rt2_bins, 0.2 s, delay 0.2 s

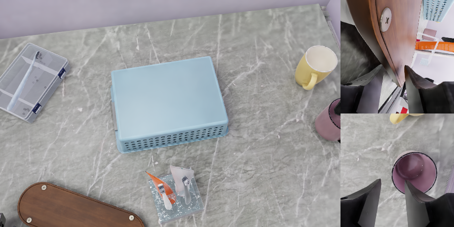R 342 -407 153, 56 10 -82, 17 -99 0, 36. L 167 250 23, 65 -65 -38, 30 -24 92, 33. Camera 134 15 743, 38 -6 -92, -14 -99 0

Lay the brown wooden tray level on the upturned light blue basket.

0 128 128 128 128 128 128 150 128 128 128 128 129 127 158
